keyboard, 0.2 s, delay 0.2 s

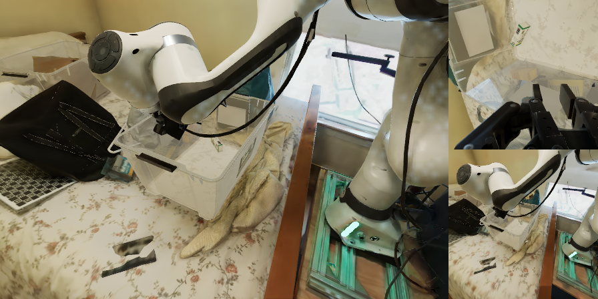R -114 356 573, 18 74 65, -43 65 -62, 26. Camera 679, 4 62 78, 100 -7 0

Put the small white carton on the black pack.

> d9 f3 w23 k3 e4 j2 z9
